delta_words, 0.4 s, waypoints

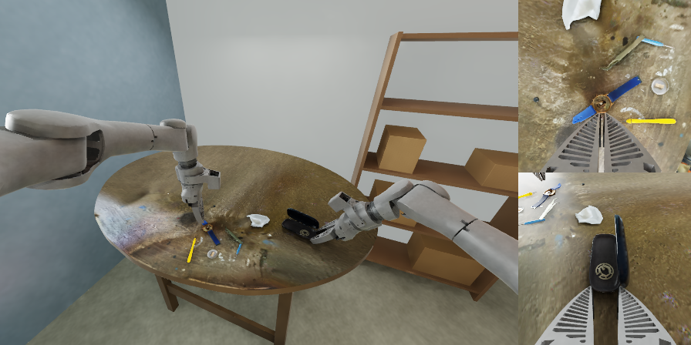R 222 591 556, -49 80 35, 59 0 81, 41. L -215 555 602, 4 100 2, 6 1 -100, 5. Base. Camera 609, 1 50 87, 100 -1 0

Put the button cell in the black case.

R right 0 tipaway 0 close 6 L right 85 up 7 tipaway 2 ccw 6 tipright 5 close 5 B500500500
